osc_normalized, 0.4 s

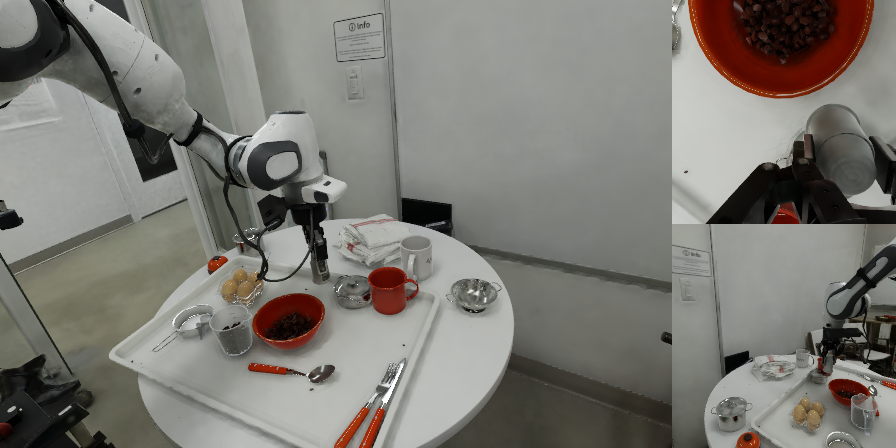R 693 -45 139, 0 -2 -100, 64 77 -2, 40. Camera 133 -518 585, 73 53 -43, 53 -84 -13

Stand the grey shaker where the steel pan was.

[0.004, -0.371, 0.001, -0.002, -0.002, 0.308, 1.00]
